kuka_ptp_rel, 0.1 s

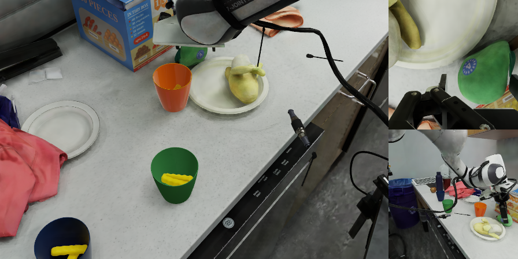R joints -6 34 -8 -96 -19 137 70, 690 -210 38, 9 -32 -94, 93 36 -3, 79. Camera 338 438 612, 31 -57 -76, -88 -48 0

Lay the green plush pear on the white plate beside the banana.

PTP_REL {A1 -0.20, A2 0.43, A3 0.13, A4 0.33, A5 0.17, A6 -0.06, A7 -0.27}
GRIP(78.3)
